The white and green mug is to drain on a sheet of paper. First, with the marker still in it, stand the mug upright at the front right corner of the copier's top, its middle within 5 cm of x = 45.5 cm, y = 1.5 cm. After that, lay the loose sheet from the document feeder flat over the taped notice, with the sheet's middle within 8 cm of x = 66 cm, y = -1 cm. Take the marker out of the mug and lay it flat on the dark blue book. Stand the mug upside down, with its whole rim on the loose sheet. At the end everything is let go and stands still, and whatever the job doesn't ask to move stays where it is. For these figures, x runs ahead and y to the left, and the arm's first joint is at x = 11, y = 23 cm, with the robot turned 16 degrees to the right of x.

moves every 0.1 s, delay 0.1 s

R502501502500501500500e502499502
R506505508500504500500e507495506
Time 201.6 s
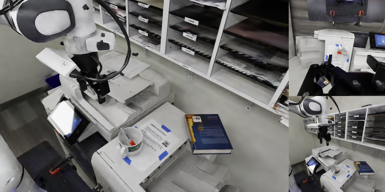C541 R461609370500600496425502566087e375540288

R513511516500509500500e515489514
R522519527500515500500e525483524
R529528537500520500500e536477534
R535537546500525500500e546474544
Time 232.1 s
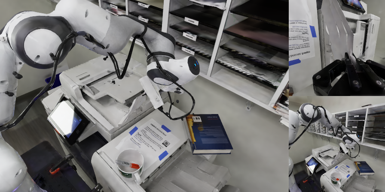C541 R500660437449573545450432554008e441552360

R513536516513497505492
R517537512512498504492
R520536510511499504492
R524533506510499502492
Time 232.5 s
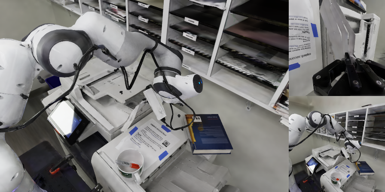C541 R502673437444568548454427549008e448561364

R526530503509499501492
R528529500508499500492
R528528499508499499492
R529527497507499499492
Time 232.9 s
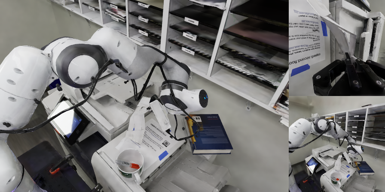C541 R507685434443566549455425549008e455570365

R528527496507499499492
R529527494507499498492
R529527493507499498492
R528526492507499498492
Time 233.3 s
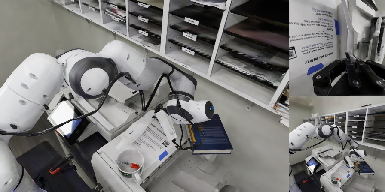C541 R514696429443566548455426549008e461579365

R528526491507499498492
R527524491506499498492
R526522492506498498492
R520514498506498498492
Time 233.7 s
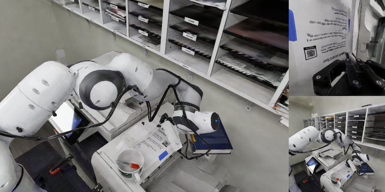C541 R520705423444567548454426550008e466588364

R518511499506498498492
R516509500506498498492
R515507500506498498492
R513503501506498498492
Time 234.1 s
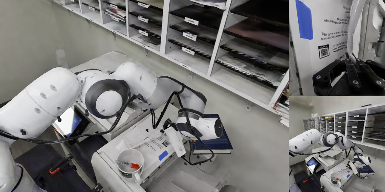C541 R524711420444568548454426550008e469594362

R512502501506498498492
R511501502506498498492
R510501502505498498492
R510501502505498498492
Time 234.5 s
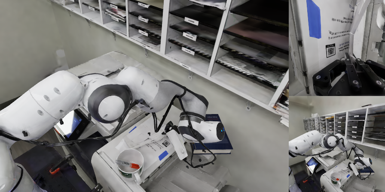C541 R526714418445568548454427550008e470597361

R510501501505498498492
R510501500505498498492
R509500501505498498492
R507498502505498498492
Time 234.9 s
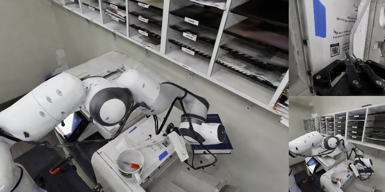C541 R528716417445568548453427550008e471599361

R506496503505497498492
R505495504505497498492
R505494505505497499492
R505494504505498499492
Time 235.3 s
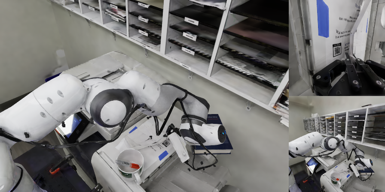C541 R529716417445568548453427549008e471600360

R504495504505498499492
R503497502504499499492
R501499502
hold
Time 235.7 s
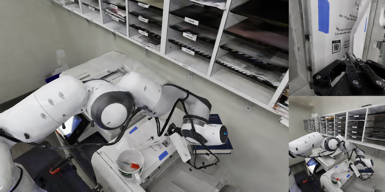C541 R530715418445567550451426546008e472601359

hold
hold
hold
hold
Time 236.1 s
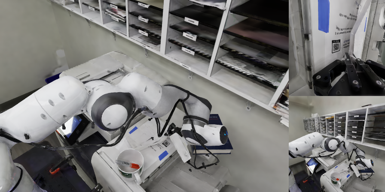C541 R530715418445566551451425545008e472601359

hold
R503499502498502499492
R506499505497504498492
R506499505497504498492
R508498507497505498492
R509497509496506498492
R510497509496507498492
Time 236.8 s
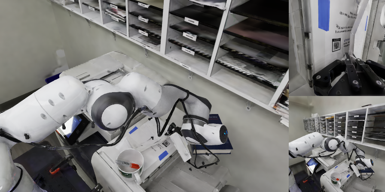C541 R531715419446567550451426546008e472601359

R510497510496507497492
R510496510496507497492
R510495510496508497492
R508495508497507498492
